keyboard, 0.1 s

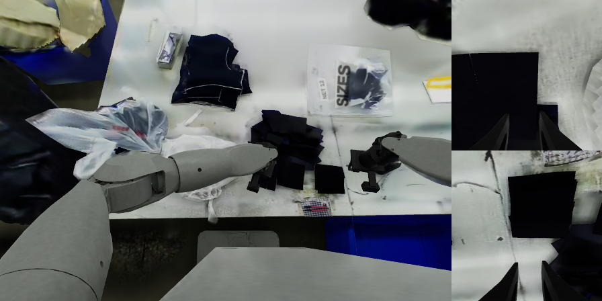R 459 790 231, 0 100 1, -99 0 11, 21. L 124 900 249, 1 100 0, -94 1 33, 28. Base. Head 0 69. Camera 955, -1 93 36, 100 1 0

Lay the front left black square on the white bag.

L> a3 f7 w1
